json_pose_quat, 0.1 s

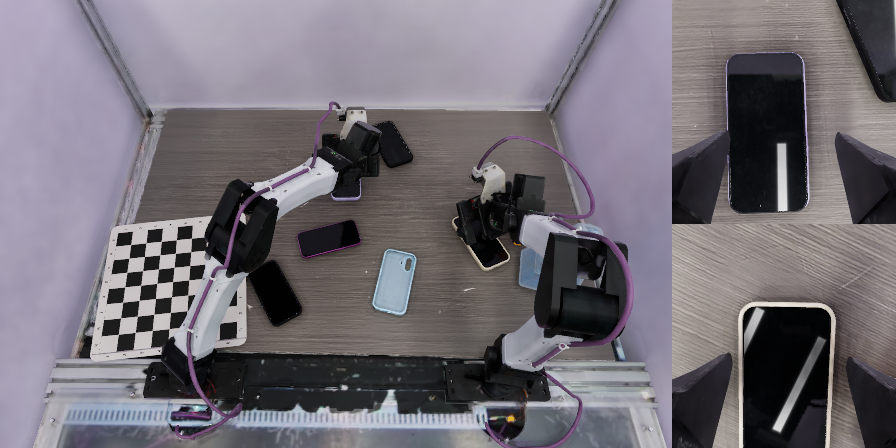R 355 -311 35, 62 29 -73, 42 -91 -1, 89. L 511 -16 67, 79 -2 -62, -1 -100 1, 81. Camera -175 -8 956, 50 3 -87, 1 -100 -2
{"right": {"position": [0.355, -0.311, 0.035], "rotation": [0.083, -0.908, -0.199, -0.358], "gripper": 0.089}, "left": {"position": [0.511, -0.016, 0.067], "rotation": [0.009, 0.899, -0.002, 0.438], "gripper": 0.081}}

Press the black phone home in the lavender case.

{"right": {"position": [0.351, -0.309, 0.025], "rotation": [0.089, -0.906, -0.201, -0.362], "gripper": 0.090}, "left": {"position": [0.511, -0.006, 0.050], "rotation": [-0.005, 0.917, -0.004, 0.400], "gripper": 0.080}}
